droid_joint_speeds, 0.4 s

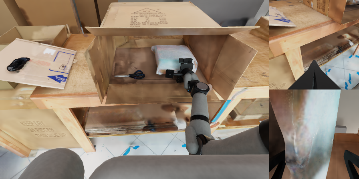R joints -2 -15 19 -90 -105 -23 -15, 709 -204 74, 96 7 -26, 25 3 97, 89. L joints 45 41 72 -92 45 2 -90, 267 552 110, 83 -49 -26, -50 -86 1, 0. Torso joints 709. Base. Camera 64 59 541, 70 1 -71, 0 -100 -1

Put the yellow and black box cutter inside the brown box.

[0.29, 0.04, 0.00, -0.46, 0.18, -0.34, -0.16, 0.00, 0.00, 0.00, 0.00, 0.00, 0.00, 0.00, 0.00, 1.00, 0.000, 0.000, 0.000, 0.000]
